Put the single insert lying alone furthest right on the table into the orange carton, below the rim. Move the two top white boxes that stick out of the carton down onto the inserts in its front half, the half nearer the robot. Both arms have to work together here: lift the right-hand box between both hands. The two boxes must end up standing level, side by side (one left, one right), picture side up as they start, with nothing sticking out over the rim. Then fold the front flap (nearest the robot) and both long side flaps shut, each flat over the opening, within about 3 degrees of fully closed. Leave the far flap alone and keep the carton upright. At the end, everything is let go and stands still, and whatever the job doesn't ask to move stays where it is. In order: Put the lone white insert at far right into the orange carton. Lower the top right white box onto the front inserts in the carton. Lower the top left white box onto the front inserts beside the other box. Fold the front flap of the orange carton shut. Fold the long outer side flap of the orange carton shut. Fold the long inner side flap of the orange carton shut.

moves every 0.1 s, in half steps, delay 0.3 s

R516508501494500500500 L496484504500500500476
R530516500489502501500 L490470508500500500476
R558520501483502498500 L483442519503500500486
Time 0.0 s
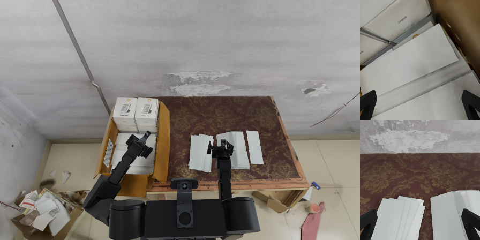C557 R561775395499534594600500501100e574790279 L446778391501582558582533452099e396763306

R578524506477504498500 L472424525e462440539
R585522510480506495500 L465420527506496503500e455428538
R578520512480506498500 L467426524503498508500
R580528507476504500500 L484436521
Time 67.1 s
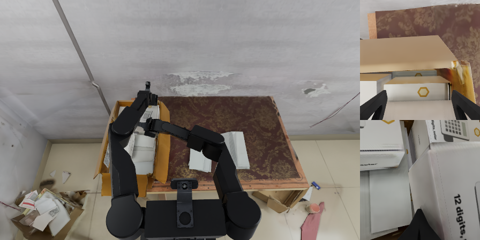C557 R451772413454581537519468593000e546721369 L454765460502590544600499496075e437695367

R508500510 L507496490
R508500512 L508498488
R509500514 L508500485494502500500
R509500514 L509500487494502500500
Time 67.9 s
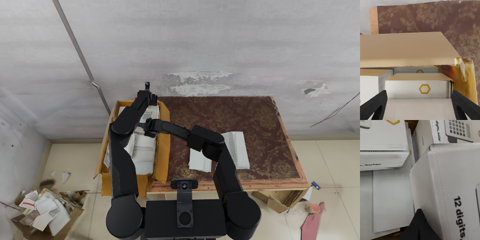C557 R451772412453581535517470594000e546721369 L453765459501591541600500498075e437695367

R512500516 L511500494
R511500515 L511500494
R511500515 L511500494
R512500516 L511500494
R512500516 L511500494
R511500515 L511500494
R511500515 L511502494
R511500515 L511502494
R511498512 L511502488493504499500
R512498508 L510502482489504501500
R510496498 L509506473480502501500
R511494491 L507508466473500500500
R512494484 L504510460469500502500
R516498479 L506510457468502503500
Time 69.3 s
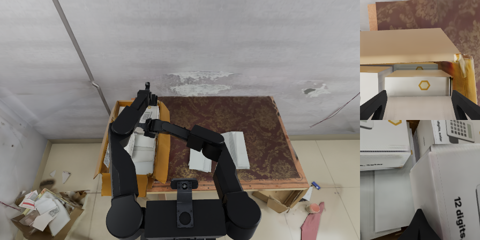C557 R450771411454582535517470594000e546721369 L453765456501594535600500497075e437694367

R521504476 L510512453469502504500
R524508476 L509512451470502503500
R521510473 L510510450470504503500
R523510475 L509510449472504501500
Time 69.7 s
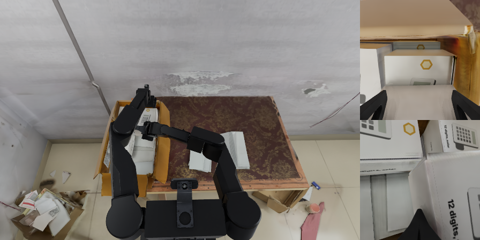C557 R448769405453581535517469594000e546722369 L452766449501599517600499498075e438694367

R521512473 L509508449473504503500
R521512473 L510506447475506501500
R520510472 L505504447477504501500
R520508475 L502502450479504502500
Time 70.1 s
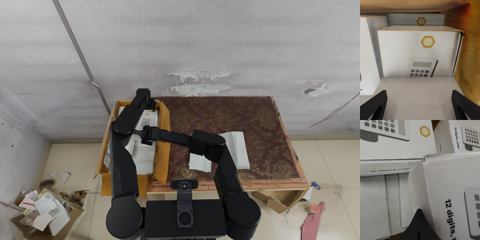C557 R448768397453581535518469594000e548725368 L452767439501600496600499499075e438693367

R521508476 L499496453485504502500
R522506482499506499500 L502490459490502502500
R522508493 L501488472494504500500
R520506499 L502484477
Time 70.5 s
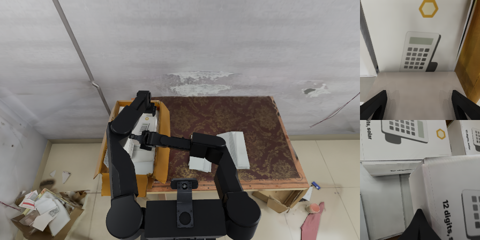C557 R448768389453581535517470594000e549728368 L452768430500598482600499498075e435693366

R523506502501508499500 L500480479
R520504499501506499500 L499478477496504502500
R520504502501506499500 L499480480
R522506506500506497500 L499480486
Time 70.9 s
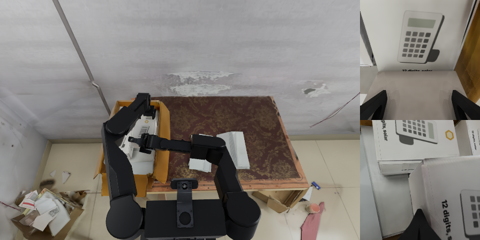C557 R447767384453581534517470594000e549729367 L452768425501598480600499498075e431691365

R519504506500506497500 L495480485
R519506509500508500500 L495482487
R518506510500508500500 L495482487
R519506509500506497500 L494482489
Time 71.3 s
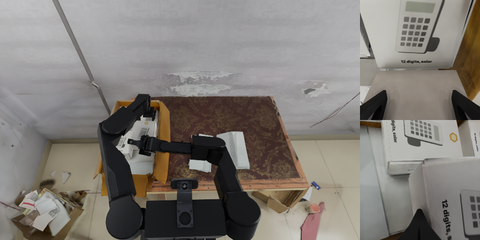C557 R447766381453581534516470594000e549729367 L452767422500597478600499498075e428689364

R519508512500506497500 L494484492
R518508516500508500500 L493486496
R516510518500508500500 L493486499
R518510519500506497500 L493486499
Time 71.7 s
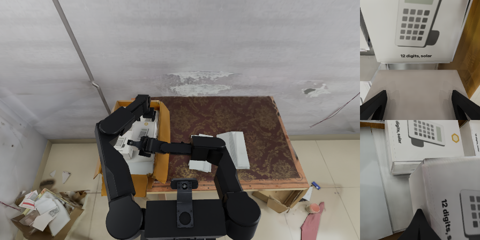C557 R447765379453581534516470594000e549729367 L452766420500597478600499497075e427688363

R518512519500506497500 L493486499
R518510519500506497500 L493486499
R517510520501508499500 L493486499
R517510520500508500500 L493492499
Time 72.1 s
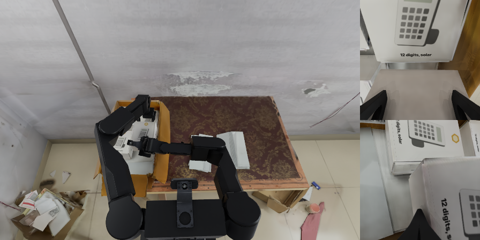C557 R447765379452581534516470594000e549729367 L452766420500597478600499497075e426687363

R516510518499506499500 L494494497
R516510518 L494494497
R516510518 L496494499
R516510518500506497500 L494492500
